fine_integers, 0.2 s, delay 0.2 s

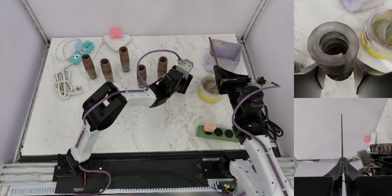R 304 -237 302, 100 9 -1, -1 0 -100, 3. L 395 -142 94, 75 -56 -36, -60 -80 0, 46. Camera -184 15 936, 49 1 -87, 2 -100 -1
30401,-23707,30173,-12620,11500,-11363,267,39462,-14207,9425,22086,-7431,15218,4637

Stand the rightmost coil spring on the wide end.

30268,-23699,30419,-12546,11430,-11414,0,41300,-15241,11043,20679,-6604,16563,120
